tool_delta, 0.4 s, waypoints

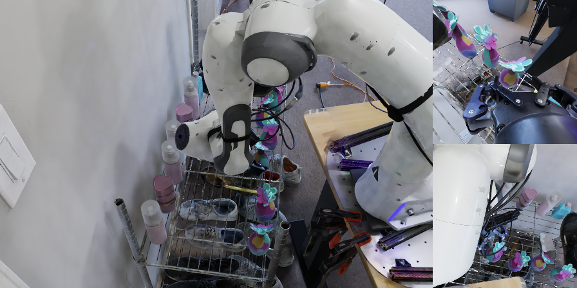R 127 999 762, 64 70 31, 48 -4 -88, 87. Camera 856, 0 77 64, 100 1 0

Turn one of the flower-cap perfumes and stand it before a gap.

R484490534503499503500
